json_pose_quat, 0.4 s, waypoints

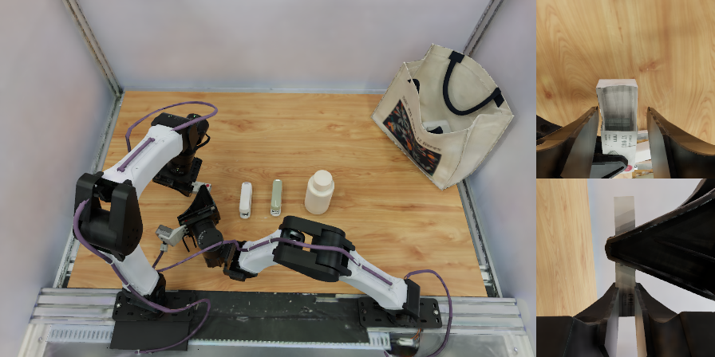R 276 202 121, 88 48 1, 0 -1 100, 15. L 295 243 122, 5 33 -94, 99 -16 0, 44. Camera -174 10 970, 50 2 -86, 2 -100 -1
{"right": {"position": [0.276, 0.202, 0.121], "rotation": [0.359, 0.364, 0.603, 0.612], "gripper": 0.015}, "left": {"position": [0.295, 0.243, 0.122], "rotation": [0.109, -0.751, -0.639, -0.128], "gripper": 0.044}}

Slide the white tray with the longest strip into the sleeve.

{"right": {"position": [0.276, 0.199, 0.115], "rotation": [0.368, 0.365, 0.612, 0.597], "gripper": 0.012}, "left": {"position": [0.296, 0.255, 0.123], "rotation": [0.109, -0.756, -0.632, -0.129]}}
